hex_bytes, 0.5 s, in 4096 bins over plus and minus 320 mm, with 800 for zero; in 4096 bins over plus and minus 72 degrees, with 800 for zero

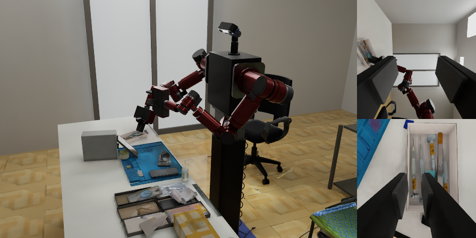R -253 807 2007, -31 90 -31, -71 0 71, 18. L -158 506 1729, -64 -1 77, 0 -100 0, 52. Camera 862, 0 34 94, 100 0 0

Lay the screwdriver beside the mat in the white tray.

8478047747FB7F780700B800800800800800800551
